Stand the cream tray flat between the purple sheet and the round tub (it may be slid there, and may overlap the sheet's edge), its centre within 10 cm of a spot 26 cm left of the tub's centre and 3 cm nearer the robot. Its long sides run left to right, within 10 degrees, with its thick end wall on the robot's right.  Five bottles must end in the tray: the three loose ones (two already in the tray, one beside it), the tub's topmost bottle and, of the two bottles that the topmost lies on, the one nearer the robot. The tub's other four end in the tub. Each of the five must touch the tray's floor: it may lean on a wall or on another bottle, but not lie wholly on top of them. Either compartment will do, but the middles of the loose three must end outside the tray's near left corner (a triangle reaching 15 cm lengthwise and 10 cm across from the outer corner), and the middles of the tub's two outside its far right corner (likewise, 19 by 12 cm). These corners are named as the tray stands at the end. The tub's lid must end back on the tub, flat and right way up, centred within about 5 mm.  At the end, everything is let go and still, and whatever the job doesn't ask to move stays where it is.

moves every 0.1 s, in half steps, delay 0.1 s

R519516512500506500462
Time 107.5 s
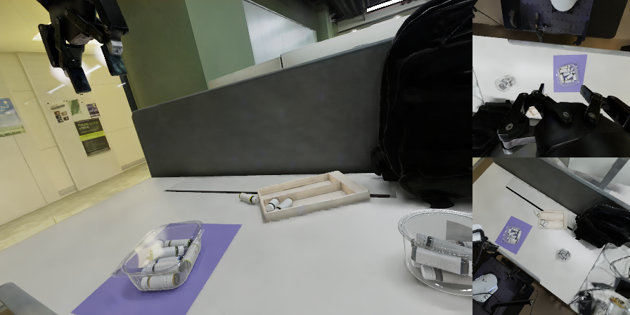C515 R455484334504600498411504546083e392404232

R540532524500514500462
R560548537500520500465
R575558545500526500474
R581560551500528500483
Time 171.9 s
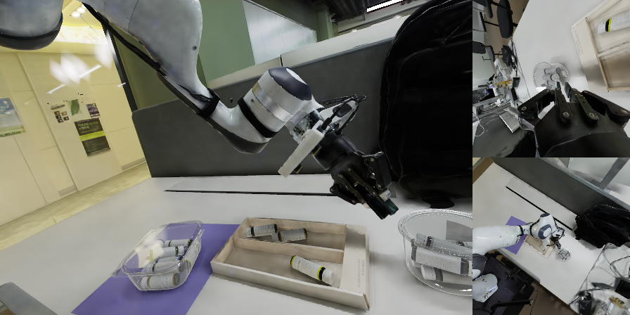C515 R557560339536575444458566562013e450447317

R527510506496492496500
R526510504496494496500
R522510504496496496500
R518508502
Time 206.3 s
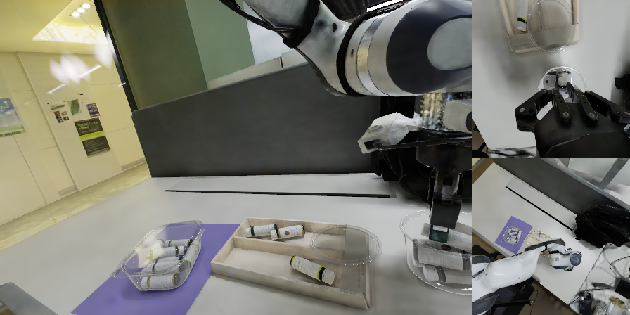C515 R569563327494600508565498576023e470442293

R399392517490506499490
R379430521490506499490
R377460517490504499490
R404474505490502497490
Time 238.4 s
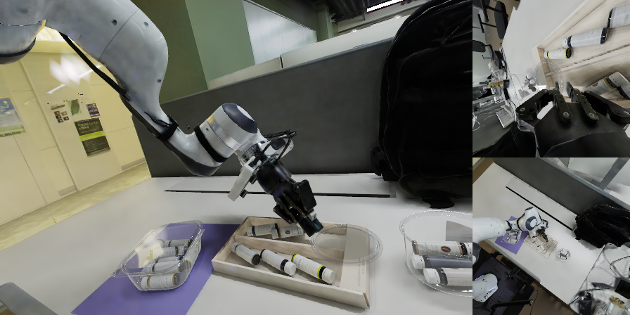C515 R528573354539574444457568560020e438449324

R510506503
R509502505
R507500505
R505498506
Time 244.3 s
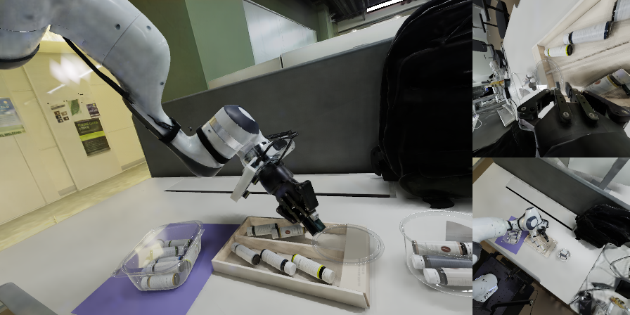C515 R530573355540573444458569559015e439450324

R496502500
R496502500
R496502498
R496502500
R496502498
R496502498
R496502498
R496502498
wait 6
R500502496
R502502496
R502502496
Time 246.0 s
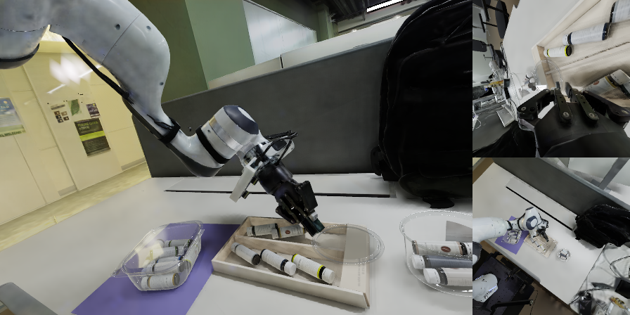C515 R529573355539573444458568559015e439450324

hold
hold
hold
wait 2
R500500502500500500485
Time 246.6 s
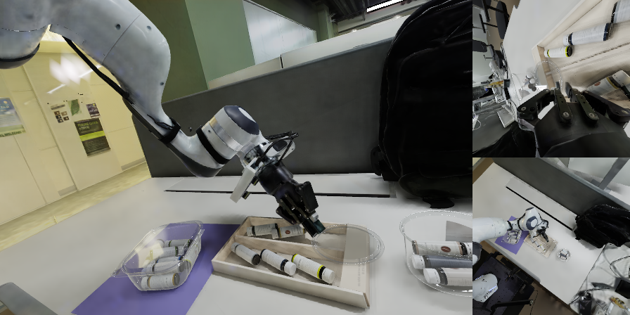C515 R529574355539573444458569559015e439450324

R500500502500500500485
R500500502500500500487
R500500502500500500493
R500500502500500500493
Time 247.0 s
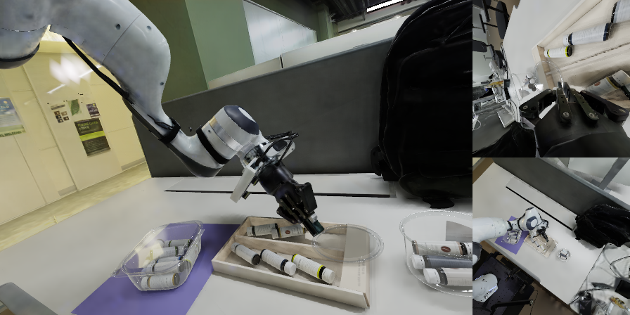C515 R529574355539573444458569560007e439450324

R500500502500500500493
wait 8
R500478500
R500454500496500498494
R500424500494500497494
R500398500491500495495
R513390491491498495495
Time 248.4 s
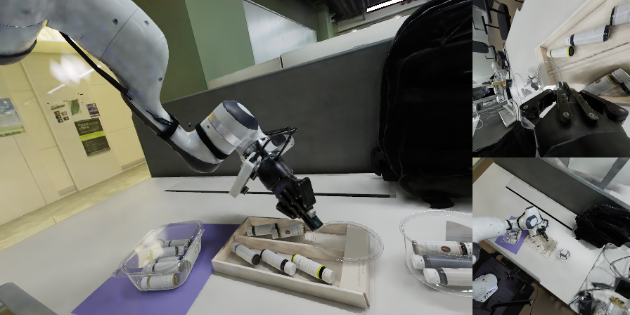C515 R529569355539572443459569559005e438448324

R526390481491496495496
R553424463496496496496
R571454447
R569480443
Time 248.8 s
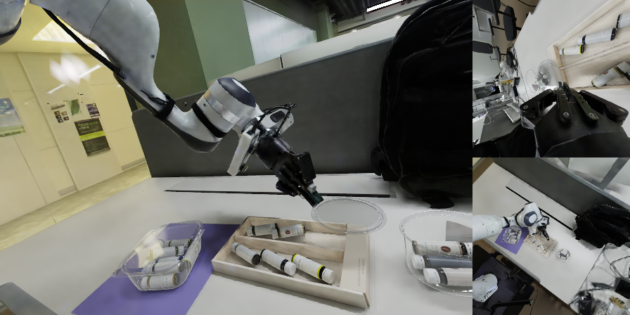C515 R534555354539571441460571559004e438442321

R577496441500496500496
R584502448502494500496
R578502457502492500496
R582504458504492500496
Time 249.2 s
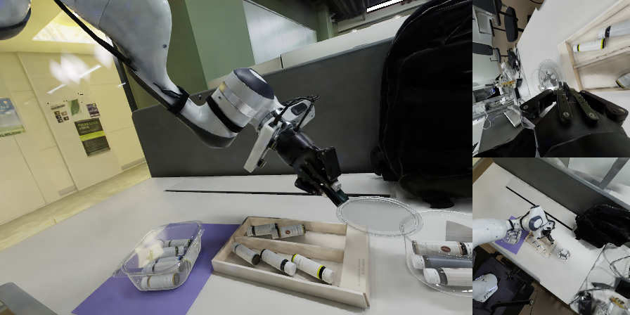C515 R542555346537572441460570560004e442442319

R581504462502492498496
R577504467502492498496
R564504478502492496496
R559508485502492496496
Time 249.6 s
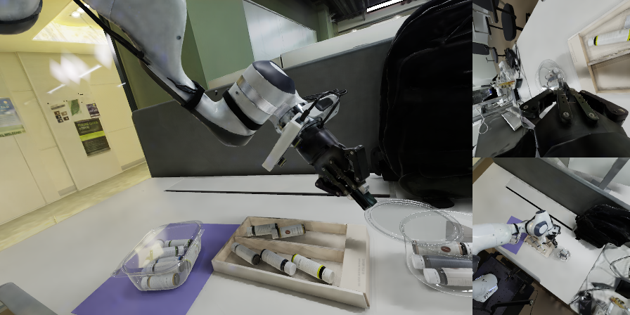C515 R551555340536574443459568561004e447442316

R553510489500492496496
R549512491500492496496
R547512492500492496496
R544510494500492496496
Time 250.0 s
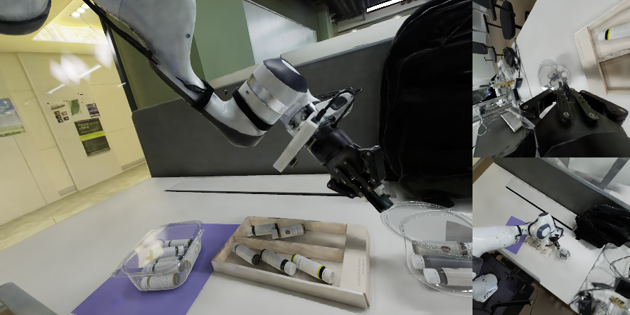C515 R556556337536574443458567562004e449443315

R538514496500492496496
R532516499500492496496
R528520501500494496496
R526524502500494496496
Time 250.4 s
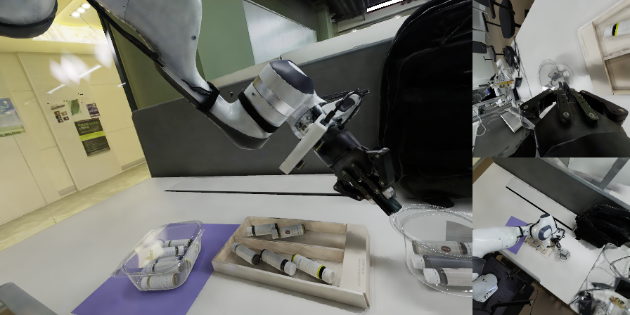C515 R558557336536575444458567562004e451444315

R524522500500494496496
R524520500500494496496
R522518500500494496496
R522516500500494496496
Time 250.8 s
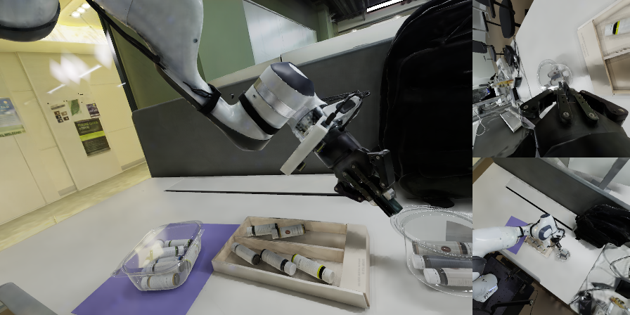C515 R558558336536574444458567561004e451445315

R522516500500494496496
R522516500500494496496
R520514498500494496496
R516510499
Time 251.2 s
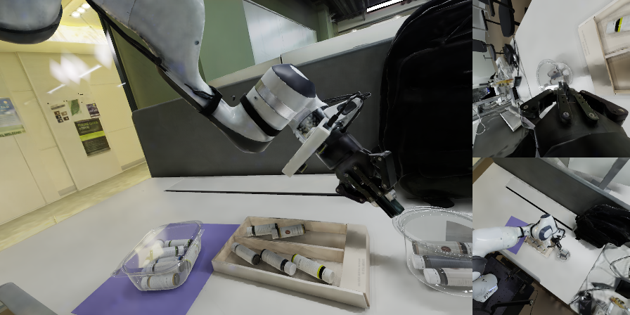C515 R559559336537574444458567561004e452446315

R510504499
R506498499
hold
hold
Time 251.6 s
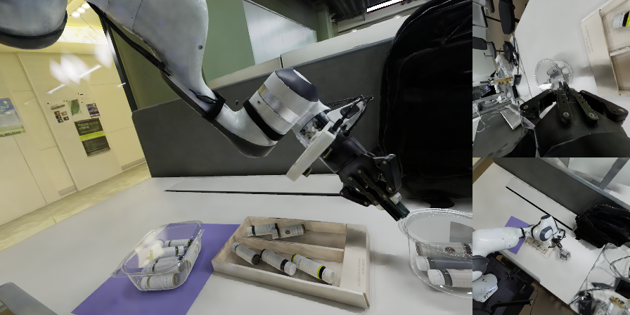C515 R561561336539574445457568560004e452447316

R498496502
R498496502
R498496502
R498496502
R498496502
R498496500
R498496500
R498496500
R498496500
R498496500
R496498500
R496498500
R496498500
R498496500494502497496
R500496500489502493496
R502498498489502493496
R503500494489502495496
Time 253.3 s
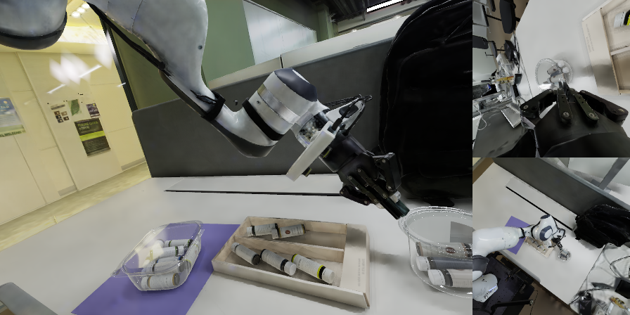C515 R561560337540573444457569559004e452448316

R505504491492504497496
R507506489494504499496
R507508489
R505512491498504500496
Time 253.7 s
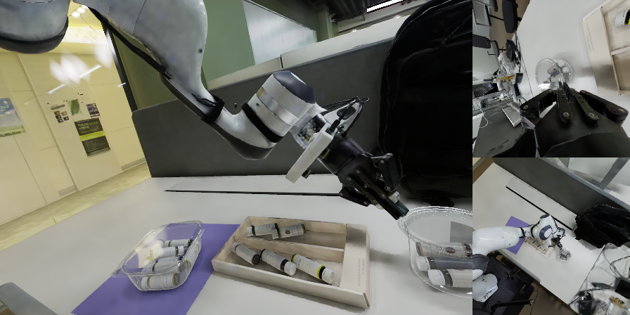C515 R562561337541571444458570558004e452449317

R505514491
R503518492500504502496
R503518492
R503518492
R503518494
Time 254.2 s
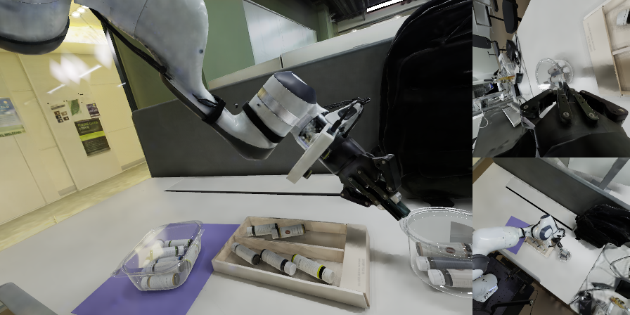C515 R562561337541571443458570558004e452449317

R502518496
R502516496
R500516498
R496514498
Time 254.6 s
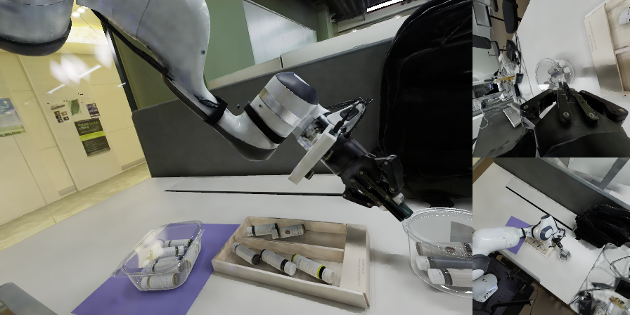C515 R563561336541571443458570558004e452449316

R496514498
R496510500
R496510500
R494506501
R494502501
R494502501
R494502501
R494502501502502502514
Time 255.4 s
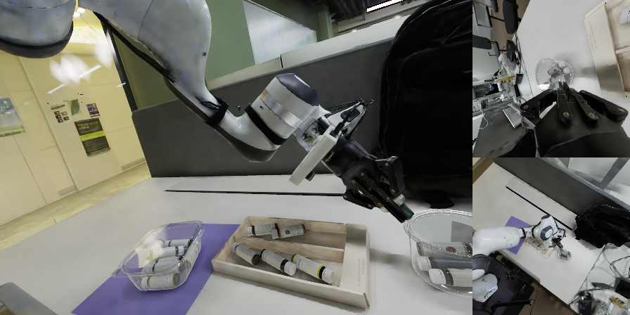C515 R563562336541571443458570558004e453450317

R494502501502502502511
R494502501502502502511
R498498502
R498494502
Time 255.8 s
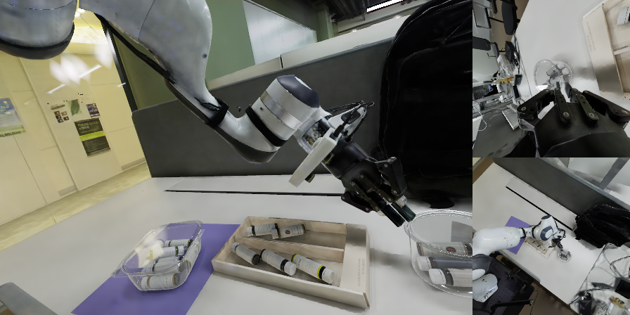C515 R562563336540572443459570559015e453450317

R498494502
R498494502
R498494502
R498494502
R498494502
R498494502
R489478515500500500540
R479462528500500500540
R471424535500500500540
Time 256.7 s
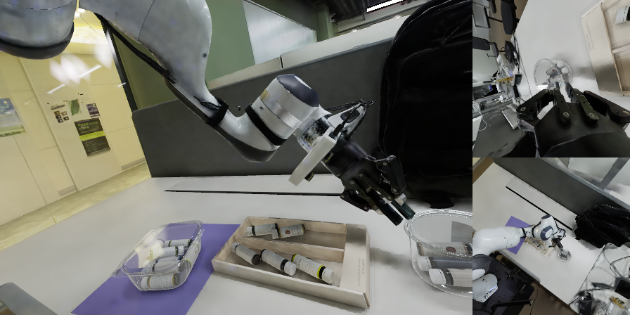C515 R562562337540572443459569559022e452450317

R463392538498500500534
R465384531498502502526
R468388521496500502518
R476426506496500504509
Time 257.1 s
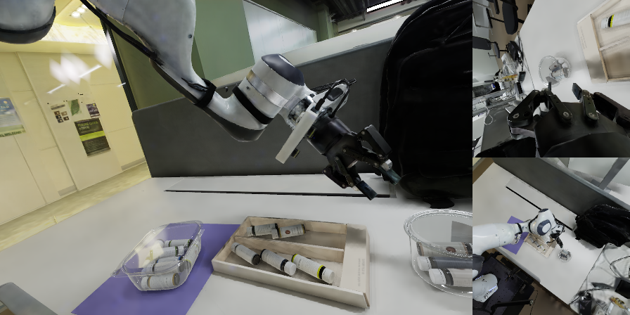C515 R559549344541572444459569560054e449444316

R486462495
R489490487
R491502485
R491504485
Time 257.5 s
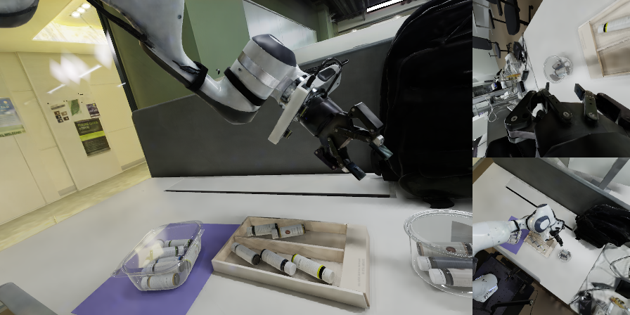C515 R558542346541572444459569560060e447440315

R493502487
R493502489
R495498492
R498498496
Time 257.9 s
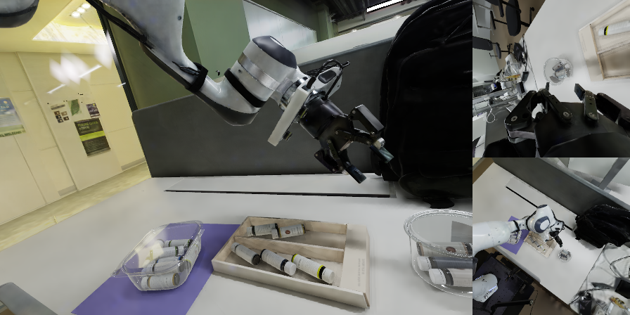C515 R557542345540572443458569559060e447440315

R498496498
R498494500
R498494500
R498496500
hold
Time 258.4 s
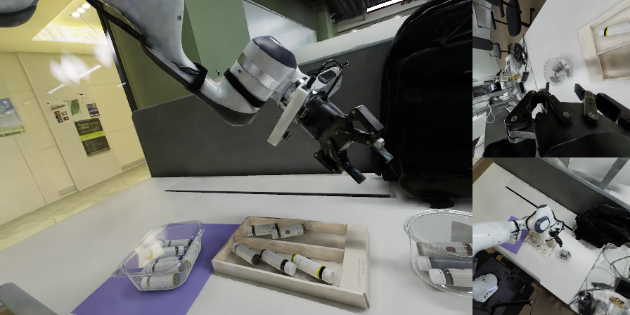C515 R556542344539572443458569559060e447440315

hold
hold
hold
hold
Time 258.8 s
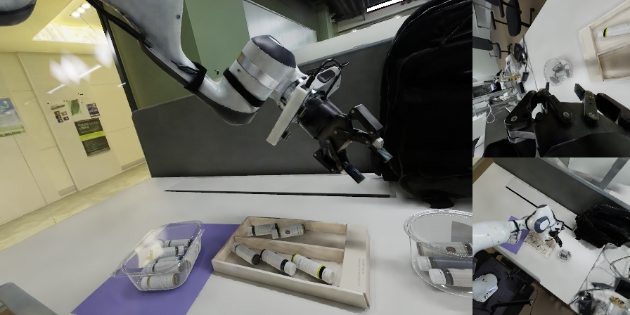C515 R556542344539572443458569559060e446440315

hold
hold
hold
hold
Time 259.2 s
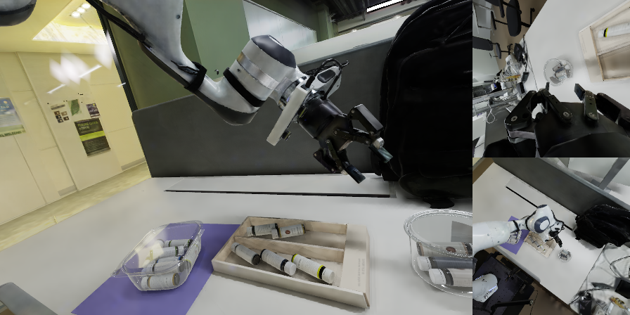C515 R556542344539572443458569559060e446440315

hold
hold
hold
hold
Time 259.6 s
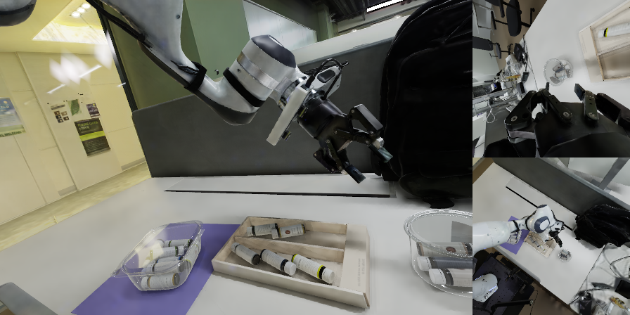C515 R556542344539572443458569558060e446440315

hold
hold
hold
hold
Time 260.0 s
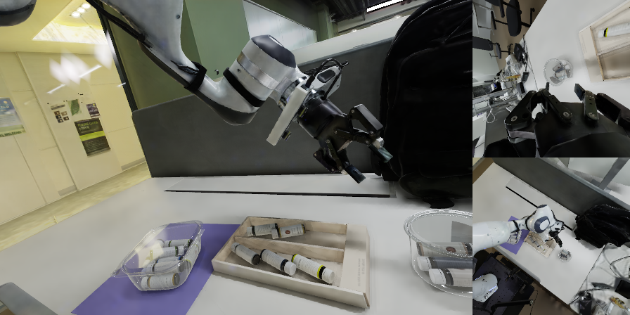C515 R556542344539572443458569558060e446440315

done
